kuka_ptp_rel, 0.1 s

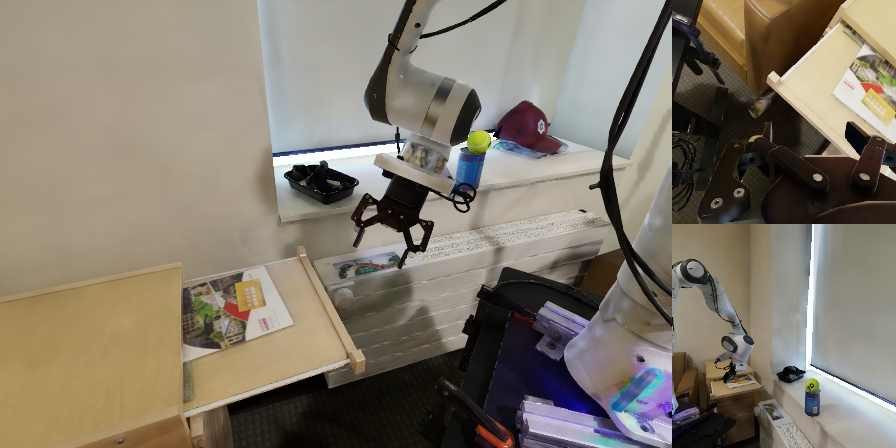R joints -8 14 -12 -148 63 136 3, 387 -37 99, 12 57 -81, 97 9 21, 90. Camera 160 458 484, 47 -73 -50, -84 -54 0

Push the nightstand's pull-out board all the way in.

PTP_REL {A1 -1.29, A2 3.35, A3 0.24, A4 1.91, A5 3.08, A6 -1.48, A7 -0.22}
